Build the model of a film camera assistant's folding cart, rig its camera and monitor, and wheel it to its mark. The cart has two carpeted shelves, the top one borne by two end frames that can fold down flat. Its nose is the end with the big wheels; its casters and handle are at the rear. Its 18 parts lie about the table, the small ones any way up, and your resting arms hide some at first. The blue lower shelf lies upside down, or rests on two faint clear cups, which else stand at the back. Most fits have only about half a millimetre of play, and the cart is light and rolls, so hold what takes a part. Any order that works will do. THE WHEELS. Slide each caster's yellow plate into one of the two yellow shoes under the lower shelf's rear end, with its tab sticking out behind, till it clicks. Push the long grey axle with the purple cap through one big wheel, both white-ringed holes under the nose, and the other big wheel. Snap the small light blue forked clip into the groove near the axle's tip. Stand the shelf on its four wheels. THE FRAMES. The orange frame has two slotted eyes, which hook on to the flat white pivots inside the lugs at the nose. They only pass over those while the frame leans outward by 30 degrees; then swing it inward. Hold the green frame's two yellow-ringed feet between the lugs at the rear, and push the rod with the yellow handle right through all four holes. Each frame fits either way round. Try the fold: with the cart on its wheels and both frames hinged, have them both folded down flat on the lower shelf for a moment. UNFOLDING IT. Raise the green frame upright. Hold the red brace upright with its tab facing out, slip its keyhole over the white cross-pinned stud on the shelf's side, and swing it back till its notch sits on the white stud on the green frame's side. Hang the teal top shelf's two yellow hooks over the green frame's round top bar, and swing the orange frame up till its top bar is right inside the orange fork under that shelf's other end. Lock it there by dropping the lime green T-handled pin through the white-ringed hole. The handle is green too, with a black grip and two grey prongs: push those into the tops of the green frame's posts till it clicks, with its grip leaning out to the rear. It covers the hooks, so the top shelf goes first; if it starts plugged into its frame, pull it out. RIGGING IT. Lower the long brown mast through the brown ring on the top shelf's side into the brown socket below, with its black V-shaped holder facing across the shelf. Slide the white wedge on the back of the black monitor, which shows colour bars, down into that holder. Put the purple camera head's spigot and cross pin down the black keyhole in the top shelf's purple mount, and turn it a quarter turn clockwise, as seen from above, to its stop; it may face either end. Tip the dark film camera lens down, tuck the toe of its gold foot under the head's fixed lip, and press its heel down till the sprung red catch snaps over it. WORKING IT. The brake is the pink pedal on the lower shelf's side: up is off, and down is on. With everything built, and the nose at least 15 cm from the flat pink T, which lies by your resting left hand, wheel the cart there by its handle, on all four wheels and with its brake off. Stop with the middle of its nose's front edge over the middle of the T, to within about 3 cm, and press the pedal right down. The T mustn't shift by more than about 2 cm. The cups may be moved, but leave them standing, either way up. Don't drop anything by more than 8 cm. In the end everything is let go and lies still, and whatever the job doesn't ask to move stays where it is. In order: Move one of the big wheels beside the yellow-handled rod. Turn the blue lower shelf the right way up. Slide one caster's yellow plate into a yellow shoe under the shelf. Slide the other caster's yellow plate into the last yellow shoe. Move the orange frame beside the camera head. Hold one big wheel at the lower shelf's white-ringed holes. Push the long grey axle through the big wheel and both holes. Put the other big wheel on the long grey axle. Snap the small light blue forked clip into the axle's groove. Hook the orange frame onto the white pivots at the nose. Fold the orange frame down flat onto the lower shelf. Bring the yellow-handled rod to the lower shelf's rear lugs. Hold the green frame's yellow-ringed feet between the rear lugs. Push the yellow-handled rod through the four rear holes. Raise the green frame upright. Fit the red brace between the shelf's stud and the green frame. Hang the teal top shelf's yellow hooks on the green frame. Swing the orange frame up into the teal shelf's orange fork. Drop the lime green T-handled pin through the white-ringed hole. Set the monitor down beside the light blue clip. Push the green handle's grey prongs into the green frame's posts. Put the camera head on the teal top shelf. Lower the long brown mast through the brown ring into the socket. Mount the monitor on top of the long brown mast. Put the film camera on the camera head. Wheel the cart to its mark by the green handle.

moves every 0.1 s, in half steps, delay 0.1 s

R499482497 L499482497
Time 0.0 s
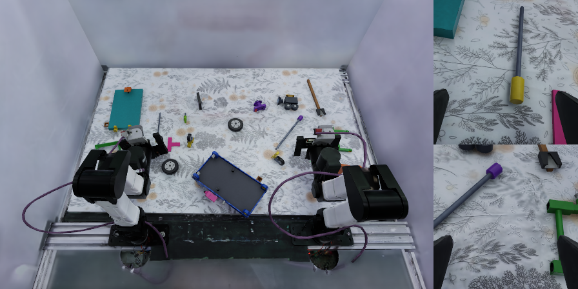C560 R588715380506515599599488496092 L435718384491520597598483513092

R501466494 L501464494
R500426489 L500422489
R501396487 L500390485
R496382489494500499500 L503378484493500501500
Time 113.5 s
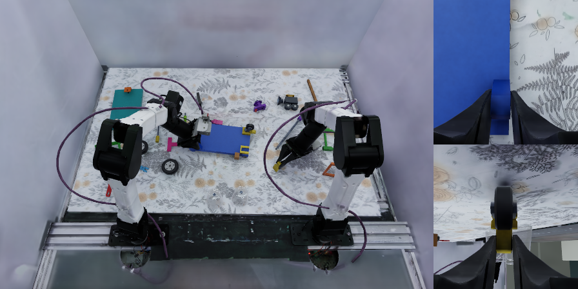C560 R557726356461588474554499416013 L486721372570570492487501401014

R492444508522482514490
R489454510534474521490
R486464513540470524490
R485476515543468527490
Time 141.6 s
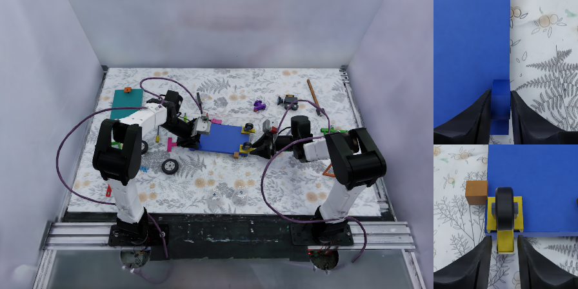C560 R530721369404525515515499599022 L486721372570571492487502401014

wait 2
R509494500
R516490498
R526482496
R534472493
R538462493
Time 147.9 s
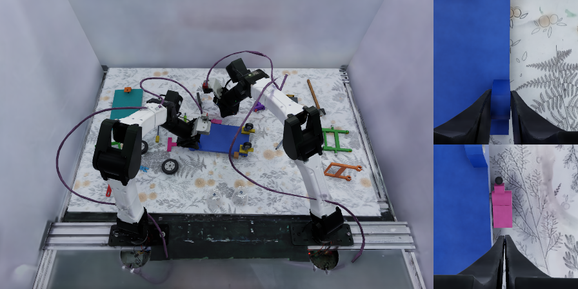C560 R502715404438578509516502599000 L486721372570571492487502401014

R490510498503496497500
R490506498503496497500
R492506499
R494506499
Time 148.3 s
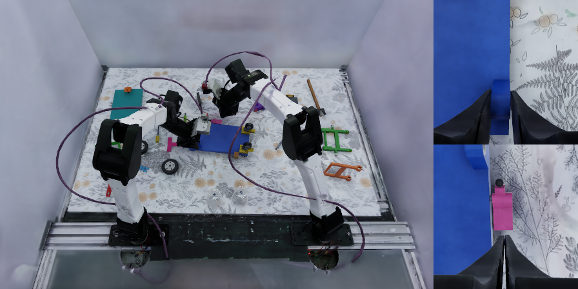C560 R501716403438578508515502599000 L486721372570571492487502401014

hold
R500496504
R500492504
R501490503
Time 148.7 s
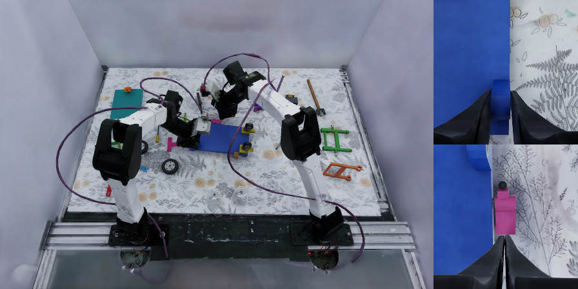C560 R501718403439579508514501599000 L486721372570571492487502401014

R501490503
R501490503
R501490503
R501490503
R495502502
R490518502
R488530502
R487544501500498500500
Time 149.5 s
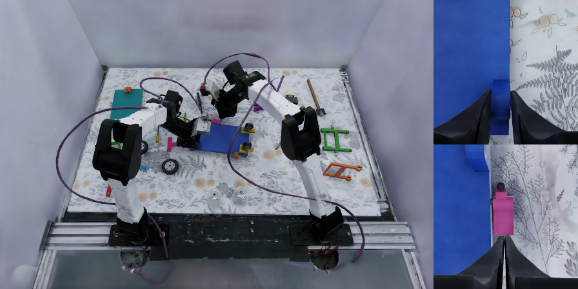C560 R500717404438578509514500599000 L486721372570571492487502401014

R489552495
R494560489
R497562488495500496500
R496558489494500498500
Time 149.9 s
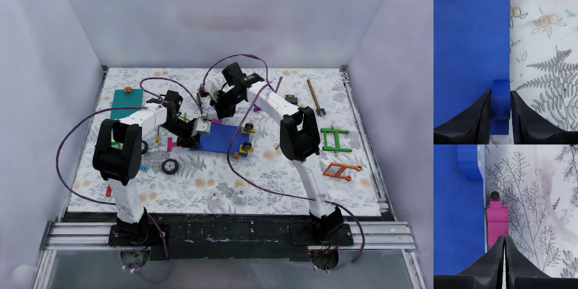C560 R499721404438578509514499599000 L486721372570571492487502401014

R497552492
R496548489494500498500
R498544488493500495500
R500546485492500494500
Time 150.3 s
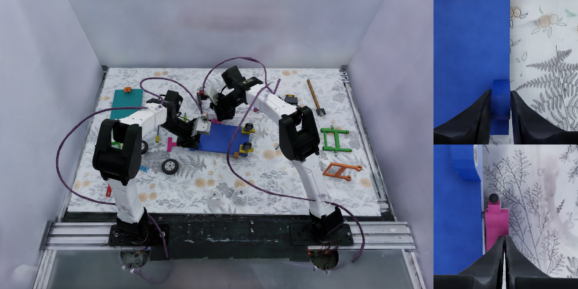C560 R499723405438577510514498599000 L486721372570571492487502401014

R501548483490500493500
R502554481490500493500
R502558481488500493500
R502556479488500493500
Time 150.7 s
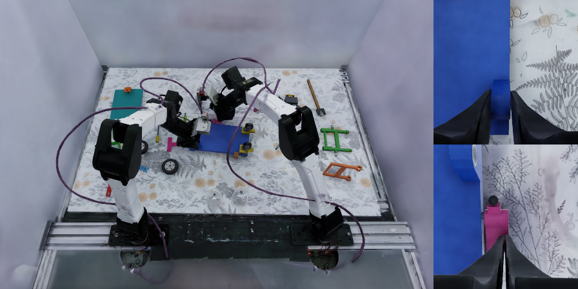C560 R499724405438578510514498599000 L486721372570571492487502401014

R502552479490500493500
R504546480490500493500
R504544480490502493500
R504544480490502493500
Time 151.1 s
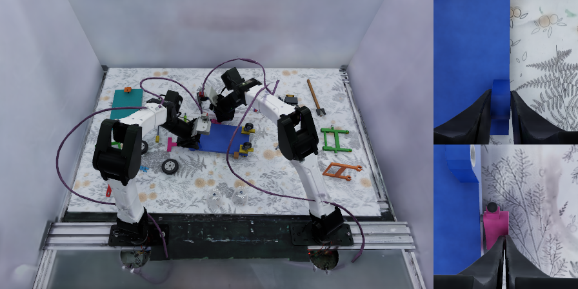C560 R499726405438578509513499599000 L486721372570571492487502401014

R504544480490502493500
R504540480490500493500
R503532484492500494500
R501518487493500497500
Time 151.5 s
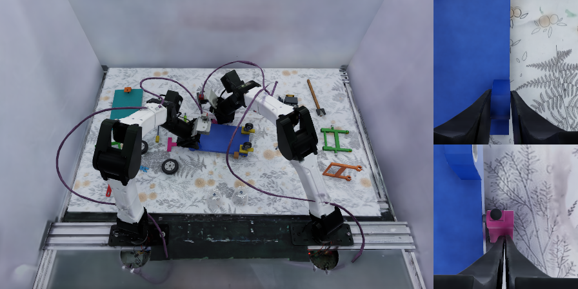C560 R499729404439579508514500599000 L486721372570571492488502401014

R501516487494500498500
R500516489494500498500
R502516490494500498500
R502516490494500498500
R502516490494500498500
R502516490494500498500
R502516490494500498500
R502516490494500498500
R502514490494500498500
R502514490494500498500
R502516490494500498500
R501504492
R502492494498500499500
R502478494
R504464495499500502500
R513446495
R519424497
R520406504506500507500
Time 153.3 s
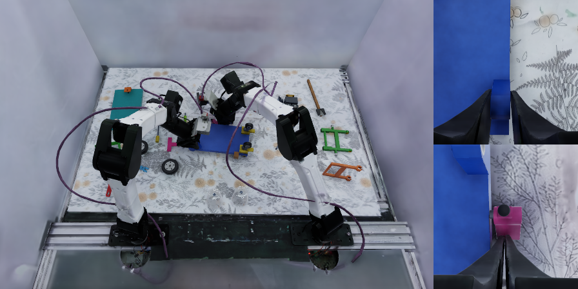C560 R500729402441580507514502599000 L486721372570571492488502401015

R524392504506500507500
R523394508508500508500
R518396508509500508500
R511400509511498509500
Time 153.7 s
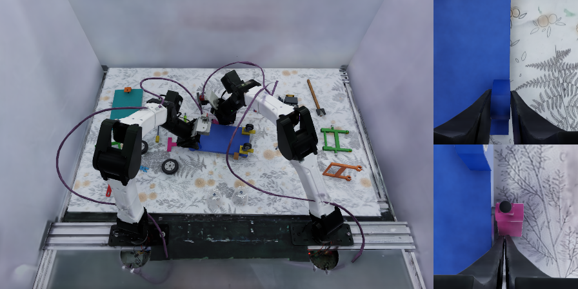C560 R501729401442581505514504599000 L486721372570571492486502401014

R510400511510498511500
R510400513512498512500
R510402513512500512500
R503408512512498512500
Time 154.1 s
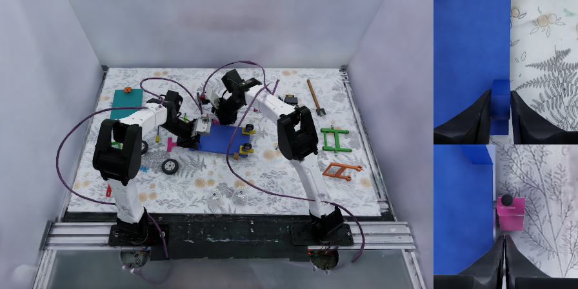C560 R503726400443582503514506599000 L486721372570571492486502401014

R497420512512498512500
R493444517513498510500
R494478513508498506500
R498506510
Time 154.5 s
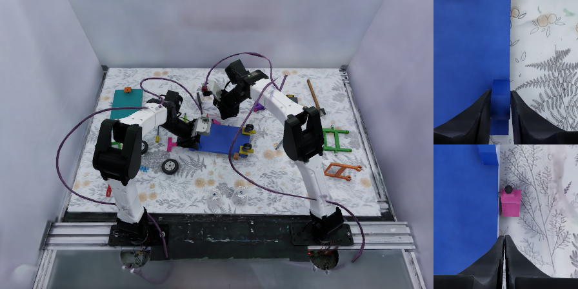C560 R502714401438578507513501599000 L486721372570571492486502401014

R500516511
R499516508
R499516508
R497516507
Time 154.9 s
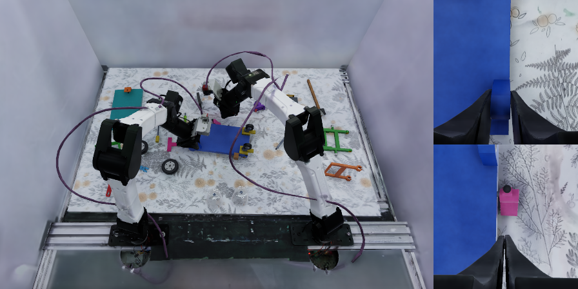C560 R503714402438578507512501599000 L486721372570571492486502401014

R498516506
R499516502
R500516500
R500512500
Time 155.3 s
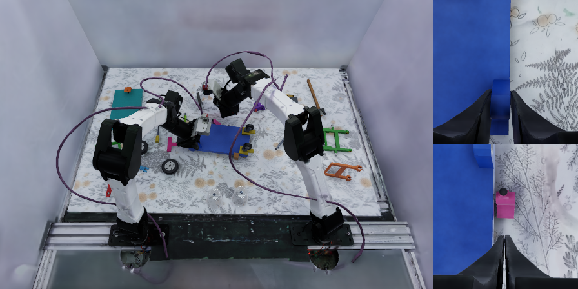C560 R502715402438578508512500599000 L486721372570571492486502401014

R503508499
R503506499
hold
hold
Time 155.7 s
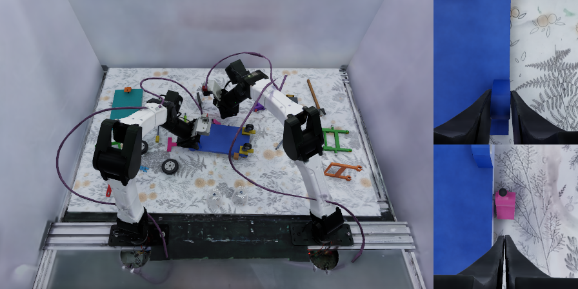C560 R502716402438578507512501599000 L486721372570571492486502401014

hold
R509482495501502498532 L503498497500490500490
R515464491501502498532 L508496491500482500490
R524438484501502498527 L512496481500472500490
R535412480 L519494476497464501490
R540386478 L521494472494460499490
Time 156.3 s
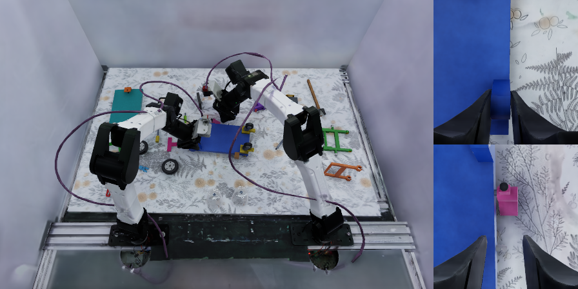C560 R504716401440579505513503599031 L487721371570572500492507401014

R548368475501512498500 L523492471490454498490
R556366466495520496500 L527492468489448495490
R554390460492524494500 L525492472487450494490
R558420457484534491500 L531490470488446493490
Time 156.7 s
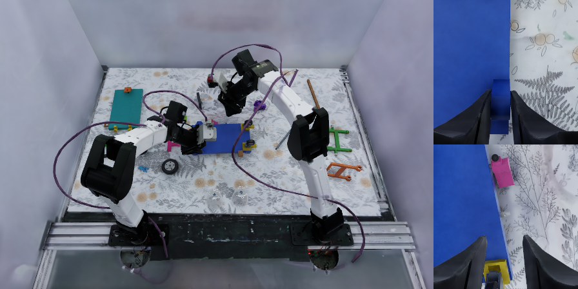C560 R509701400440579509518502598031 L490721367568572514510509401014

R561444455478542486500 L532490470486440492490
R561460455474550484500 L538490468489434491490
R563472455473556482500 L542490468487430490490
R562474457473558482500 L542490473488428488490
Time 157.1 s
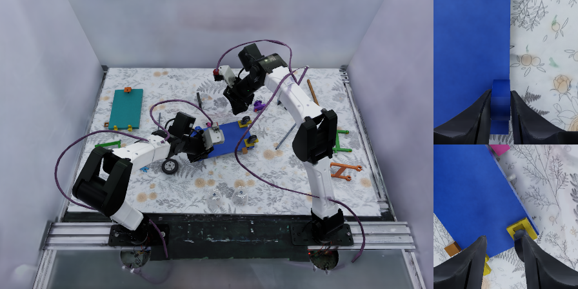C560 R516697396447584512535510593031 L496721363562573529532510406014

R563478455473560482500 L542488479488426486490
R565480456475560483500 L540488483488426486490
R566484454475562483500 L540488487491424485490
R566482454477562483500 L539488491491424485490
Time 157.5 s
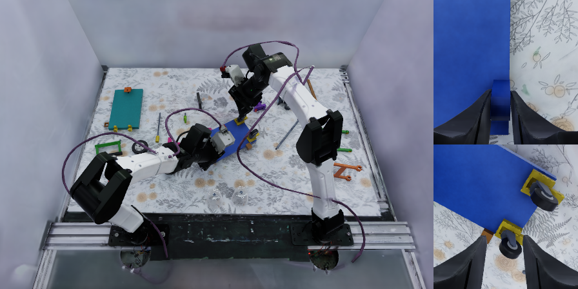C560 R523697393457589514558516580031 L503721359552573544557509418014

R562480457479562482500 L540488498493424486490
R562480457481562483500 L542488503494422484490
R564482458482562481500 L544488504493424486490
R566484454482564481500 L540488504495424487490
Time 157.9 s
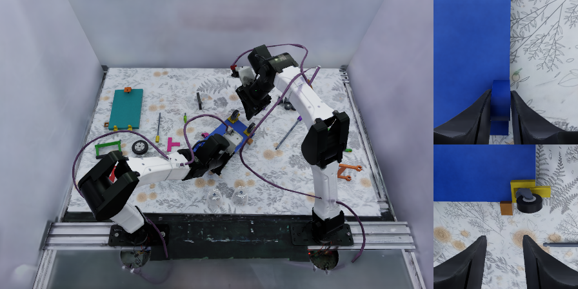C560 R530696389467593515578518561031 L509721358538572558578509438014

R565482456484564482500 L536490507495424487490
R566482454486564483500 L533490510497424488490
R565482456486564481500 L530492511497424488490
R566482454488564482500 L525494513496426489490
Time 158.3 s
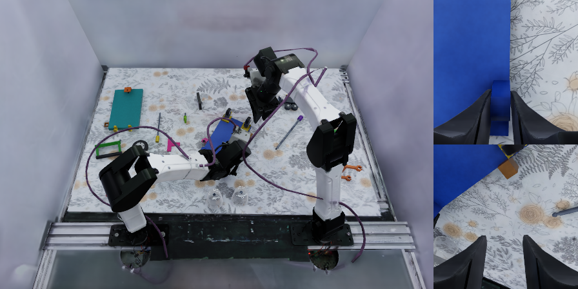C560 R537696385478596516592515537031 L517721360520571567593508463014

R565484456489566480500 L520496513498426490490
R566486452489566480500 L510498511498436490490
R567486455492566479500 L501498507499446493490
R567486455494564478500 L490500502496462494490
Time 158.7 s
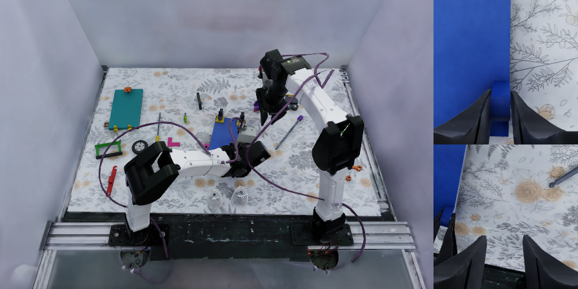C560 R544696382489598516599510510031 L522721362504570571599506489014

R568486453494564478500 L489498500496474494490
R568486453497564477500 L487500499495482496490
R570486454497566477500 L488498497497486497490
R570486454498566475500 L490498498496490498490
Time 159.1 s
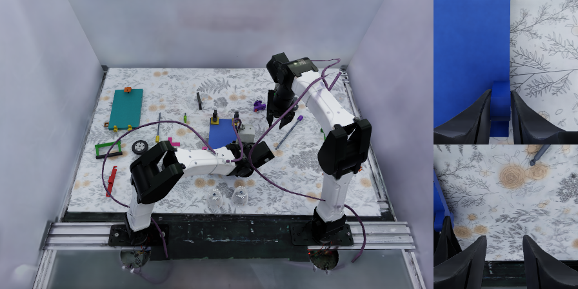C560 R551696378500599515598502483031 L521721363499570571600505497014

R572488455500566476500 L490498498496490498490
R573488453500566474500 L492498499496492498490
R573490451503564473500 L494498498
R573486451505564474500 L495498496
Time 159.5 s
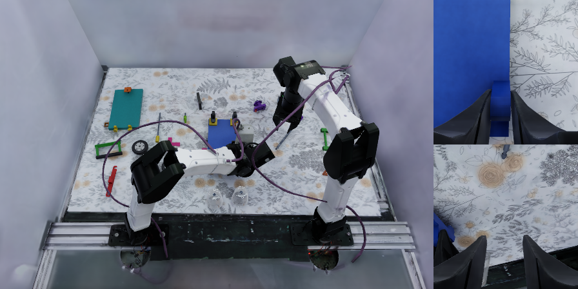C560 R559696375512598513590495456031 L521721362498570571600503500014

R573488451506564472500 L497498497
R575488452506564470500
R577488453506564470500
R578490451507562468500
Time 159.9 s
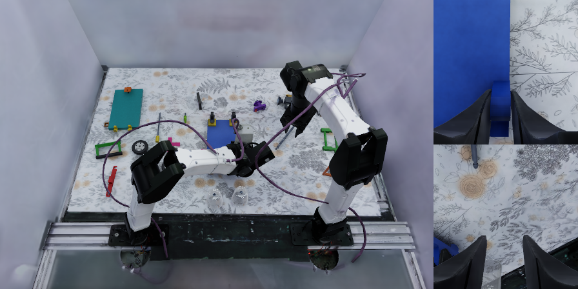C560 R566695371523597512574490434031 L521721362497571571600503501014

R579490449509562469500
R580488447512562468500
R580488447512560466500
R581486448515560465500
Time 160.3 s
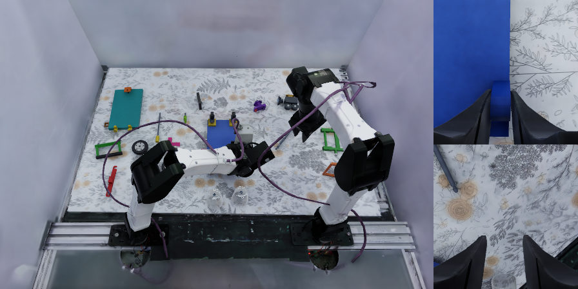C560 R575695367534594508553488416031 L521721362497571571600503501014

R581488448516558463500
R583488449516558463500
R583486449517558461500
R584486447519556462500
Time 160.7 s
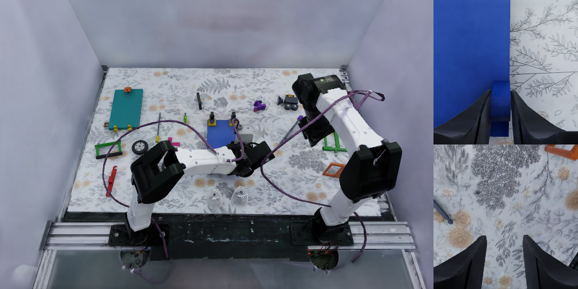C560 R583695363545589505528491404031 L521721362497571571600503501014

R585486445519554460500
R588490442519554460500
R590492443518554458500
R590504443510546461500
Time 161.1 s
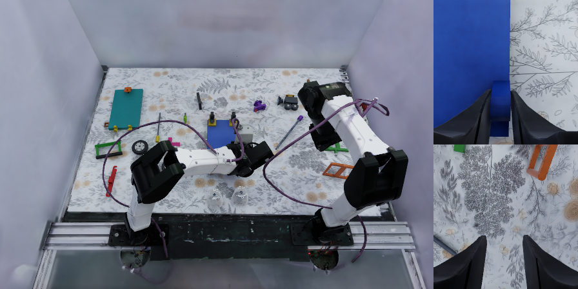C560 R592696358556583501503499400031 L521721362497571571600503501014

R582512446504536465500
R573514451500528470500
R562510462500520474500
R549504471501514477500
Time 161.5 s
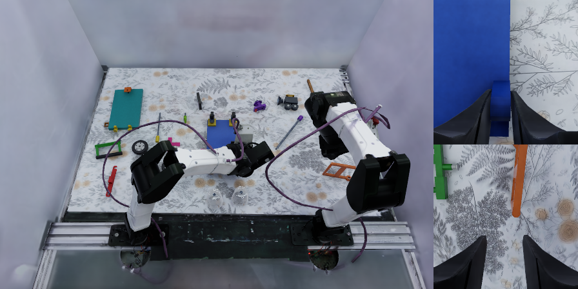C560 R601700352563578492487500401031 L520721362497571570600504501014

R543502475499510478500
R538500477497508481500
R536500476497506481500
R536502476495504482500
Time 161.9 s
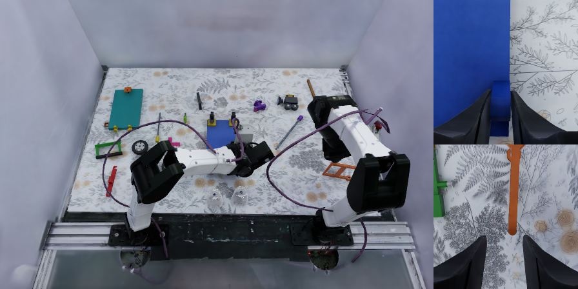C560 R604702351564576489482501402031 L520721362497571570600504501014

R534502476495504482500
R534502476494504484500
R530498476494502484500
R527494479494500484500
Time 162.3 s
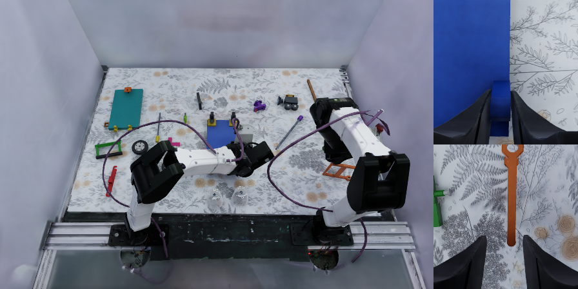C560 R606704350564575487480501402031 L520721362497571570600504501014

R522490479494498484500
R522488479494498484500
R520488478493498486500
R520488478493498486500
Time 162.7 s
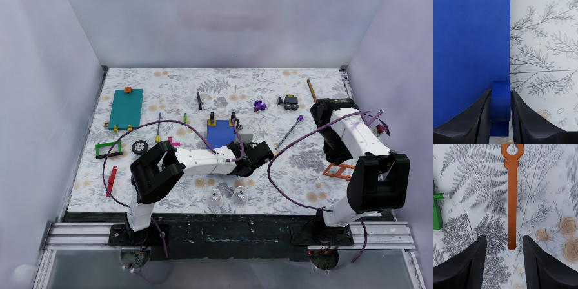C560 R606704350565575487480501402031 L520721362497571570600504501014

R518490479493500486500
R514490482494500489500
R510492487494500493500
R506496492
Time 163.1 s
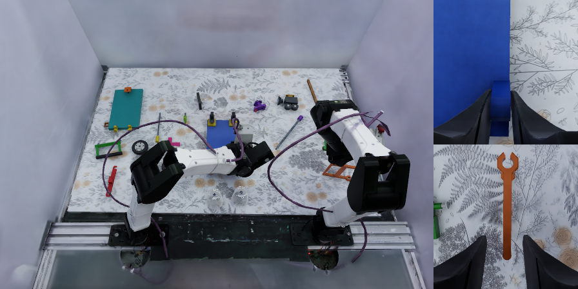C560 R609703348569571486480500402031 L520721362497571570600504501014

R502498494
R499500497
hold
hold
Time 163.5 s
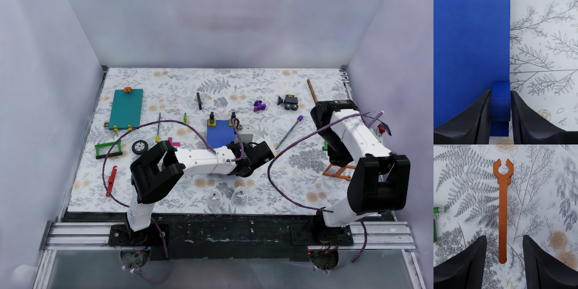C560 R609703347570570485481499402031 L520721362497571570600504501014

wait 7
L500500500500500500522
L500500500500500500522
L500500500500500500521
L502496505
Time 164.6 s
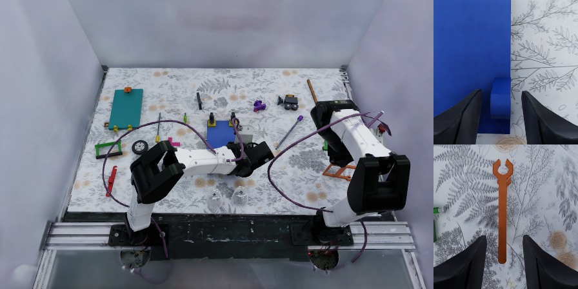C560 R609703347570570485481499402031 L520722361497573568600504500035

L503494508
L503494508
L503494508
L503488503
L503480499
L501468492
L501456487
L503450484
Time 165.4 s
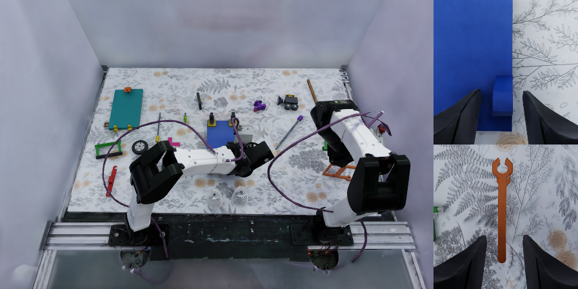C560 R609703347570570485480499402031 L519721360497573568600505500036

L505448483
L507458490505496498500
L502470496505496498500
L501480503504496500500
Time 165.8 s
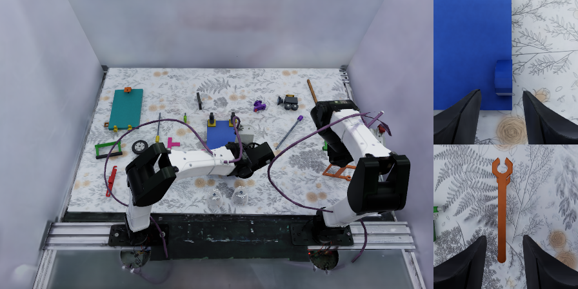C560 R609703347570570485480499402031 L520716357497573568600505499036

L503484503505496498500
L505484504505496498500
L507482505506496496500
L507484505503498497500
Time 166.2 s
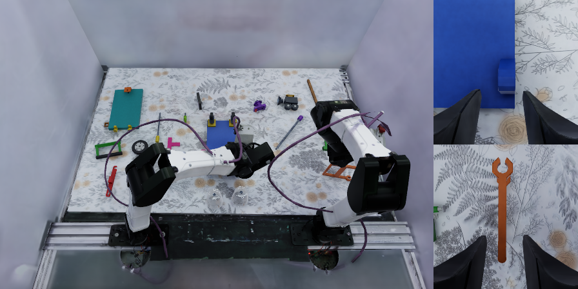C560 R609703347570570485480499402031 L519716358496572569600505500036

L506488502
L504494502
hold
hold
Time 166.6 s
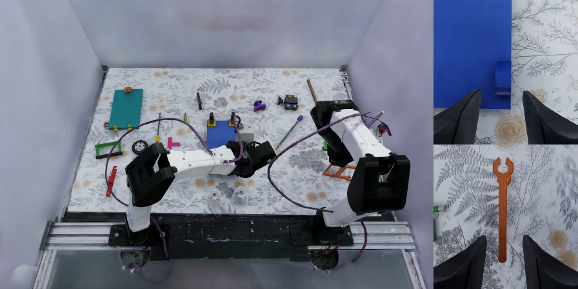C560 R609703347570570485480499402031 L520714358497572570600504501036

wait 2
R509512500
R518526499501502498500
R515524500
R516524503
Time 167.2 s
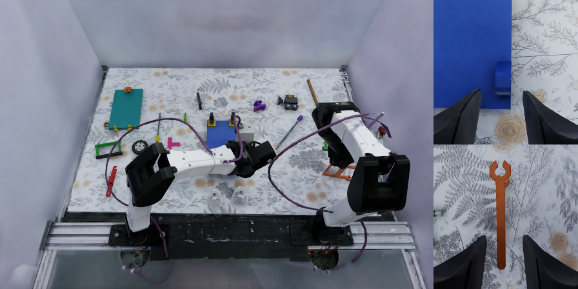C560 R611706346569570483477499403031 L520714358497572570600504501036

R514518508
R517522505
R517518505501494498500
R515510506502494496500
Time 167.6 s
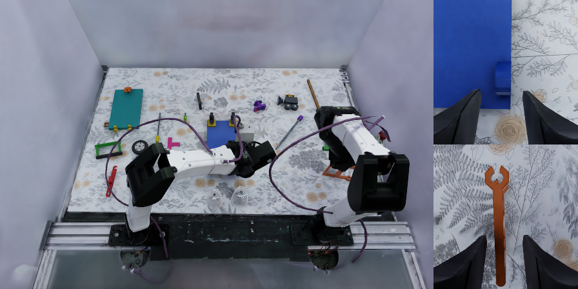C560 R612710346568571483476499403031 L520714358497572570600504501036

R512506507502494496500
R513504506502494496500
R515506505500494496500
R516508503500494496500
